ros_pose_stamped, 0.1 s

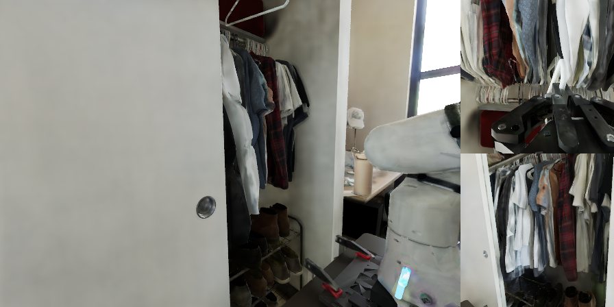R 322 65 815, 93 -14 -34, 15 99 1, 6. Camera -66 571 403, 80 -59 -12, -59 -80 -3
pose: {position: {x: 0.3217, y: 0.0650, z: 0.8146}, orientation: {x: 0.063, y: 0.817, z: -0.039, w: 0.573}}
gripper: {position: 0.0055}

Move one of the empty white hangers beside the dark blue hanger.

pose: {position: {x: 0.3080, y: -0.0044, z: 0.8107}, orientation: {x: 0.054, y: 0.818, z: -0.039, w: 0.571}}
gripper: {position: 0.0004}
